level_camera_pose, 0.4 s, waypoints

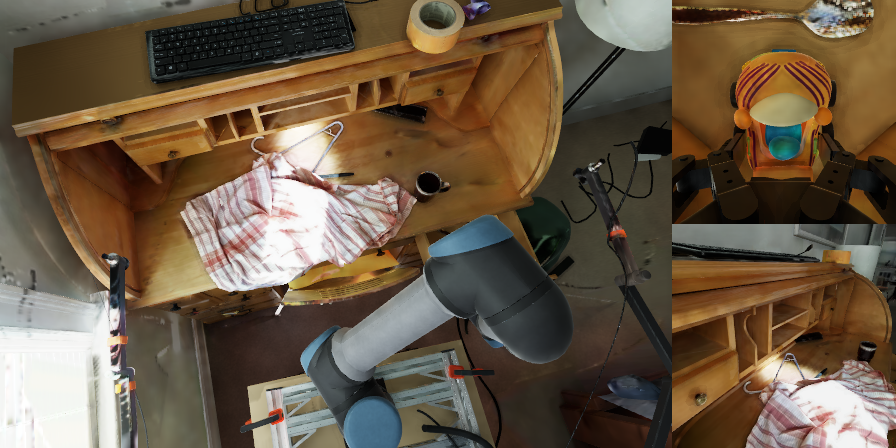R 399 1197 250, 3 100 4, 86 0 -50, 65. Camera 1260, 0 94 33, 100 0 0
R600799313503600504586500450065

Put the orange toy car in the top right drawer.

R600800312502600504586501450080
